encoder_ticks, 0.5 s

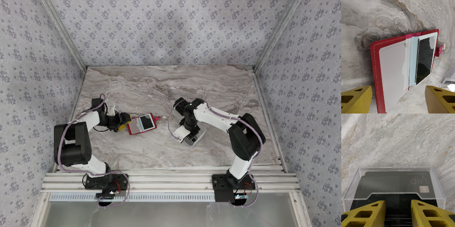R joints 41 101 70 -60 -5 -94, 226 -89 60, -5 6 -100, 71 71 0, 25. L joints 6 90 44 -30 42 -19, 293 231 50, 26 -63 -73, 26 -68 68, 51. Camera -167 -1 955, 50 0 -87, 0 -100 0
2516,3193,2849,1369,1995,980,25,2119,3068,2547,1708,2523,1827,51

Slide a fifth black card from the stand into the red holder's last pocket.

2509,3185,2848,1361,1996,973,24,2130,3055,2546,1671,2534,1856,50
